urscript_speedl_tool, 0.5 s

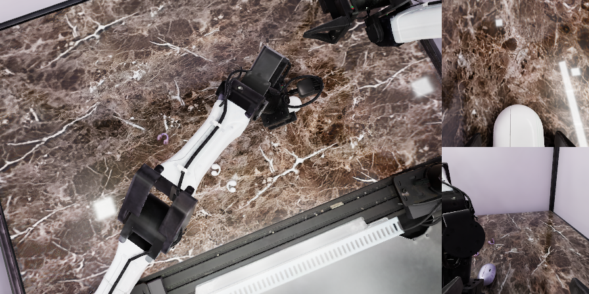R 160 578 379, -96 -5 -28, -28 3 96, 95. L 164 752 242, 60 78 15, 26 -1 -97, 65. Camera 766, 0 98 18, 100 0 0

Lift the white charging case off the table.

speedl(in_tool([0.000, 0.000, 0.000, 0.00, 0.00, 0.00]), a=5) # right
rq_move(0) # right
speedl(in_tool([0.000, 0.000, -0.001, 0.00, 0.00, 0.00]), a=5) # left
rq_move(81) # left
